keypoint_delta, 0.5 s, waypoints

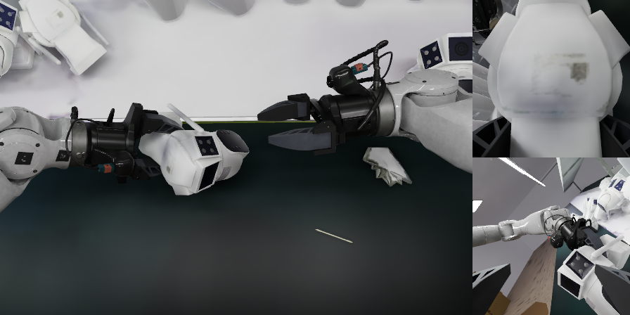R 52 607 239, -99 -3 -15, -13 71 69, 89. L -108 727 255, 85 50 14, -29 68 -67, 65. Camera 836, 0 95 31, 100 0 0

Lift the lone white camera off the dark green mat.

R500500500500497497499503503 L500484487523455495499516446
